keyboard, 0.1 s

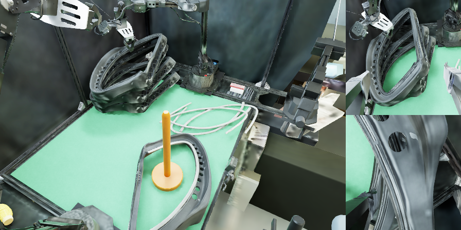R -220 475 1028, -8 97 21, -43 -23 87, 75. L -215 175 547, 21 33 92, 94 20 -29, 76. Camera 723, 0 68 73, 100 -1 0

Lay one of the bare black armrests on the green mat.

R> a1 f7 w1
